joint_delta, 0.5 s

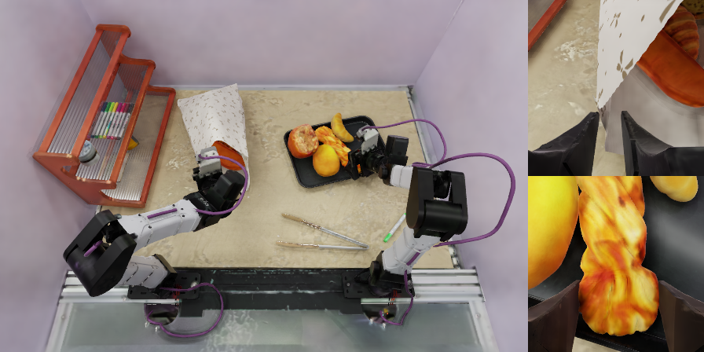R joints -9 101 44 11 -31 -26, 399 -292 25, 67 42 -62, 52 -86 -2, 68. L joints -45 77 36 -3 -61 -37, 303 194 117, 86 37 -36, 37 -93 -6, 24. Camera -155 24 977, 47 -1 -88, -1 -100 0

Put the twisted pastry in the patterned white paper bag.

R470379527307498459459 L440477525355473403502
